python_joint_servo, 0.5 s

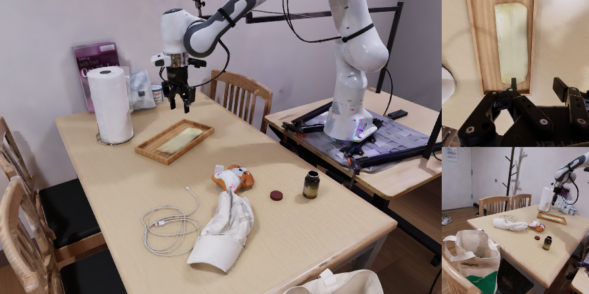R joints -21 26 -6 -104 5 130 -55, 586 -280 171, 1 1 -100, -45 90 1, 62. Camera 1024 789 691, -43 -74 -52, -87 50 -1
arm.servo_j([-0.363, 0.448, -0.097, -1.813, 0.090, 2.264, -0.956])
arm.gripper.move(0.062)

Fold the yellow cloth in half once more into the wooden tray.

arm.servo_j([-0.350, 0.465, -0.107, -1.787, 0.067, 2.241, -0.939])
